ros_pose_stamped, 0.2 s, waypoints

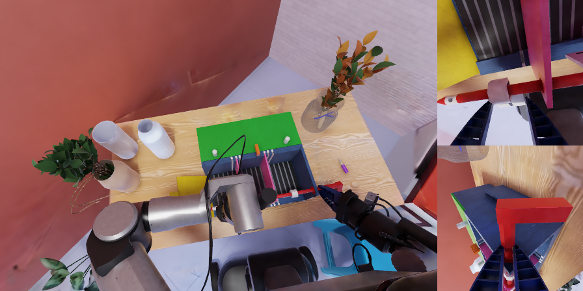R 260 -196 144, 75 30 -59, -62 2 -78, 12. L 231 118 130, -5 7 -100, -22 -97 -6, 47. Camera 199 138 895, 37 -2 -93, -19 -98 -5
right_pose: {position: {x: 0.2601, y: -0.1963, z: 0.1443}, orientation: {x: -0.671, y: 0.587, z: -0.205, w: 0.404}}
right_gripper: {position: 0.0115}
left_pose: {position: {x: 0.2314, y: 0.1176, z: 0.1296}, orientation: {x: -0.993, y: 0.110, z: 0.029, w: 0.032}}
left_gripper: {position: 0.0469}

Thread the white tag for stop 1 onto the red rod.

right_pose: {position: {x: 0.2600, y: -0.1965, z: 0.1443}, orientation: {x: -0.671, y: 0.587, z: -0.206, w: 0.405}}
right_gripper: {position: 0.0000}
left_pose: {position: {x: 0.2314, y: 0.1174, z: 0.1296}, orientation: {x: -0.993, y: 0.109, z: 0.029, w: 0.032}}
left_gripper: {position: 0.0094}
